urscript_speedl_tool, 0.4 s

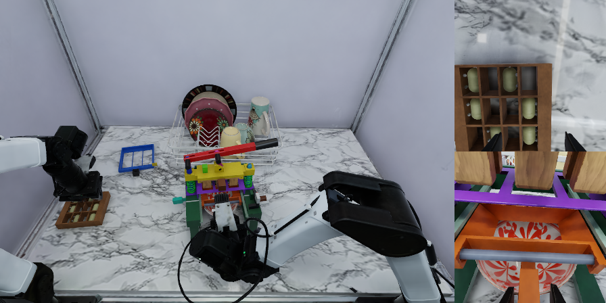R -2 590 417, -12 30 95, 99 -7 15, 29. L -394 574 470, -3 96 27, 99 0 13, 54. Camera 652, 1 64 77, 100 -2 0

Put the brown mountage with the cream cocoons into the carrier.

speedl(in_tool([0.000, 0.000, 0.000, -0.01, 0.00, 0.00]), a=5) # right
rq_move(173) # right
speedl(in_tool([0.000, -0.002, 0.027, 0.00, 0.00, 0.00]), a=5) # left
rq_move(105) # left
